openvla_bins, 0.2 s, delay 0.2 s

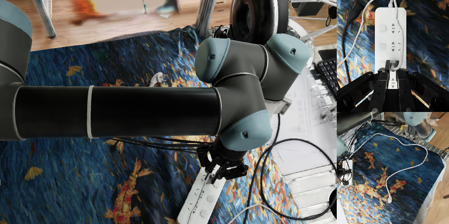R 110 166 764, -25 72 65, -89 -44 14, 13. Camera 809, 8 -45 -89

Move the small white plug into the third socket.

128 130 130 128 128 128 0
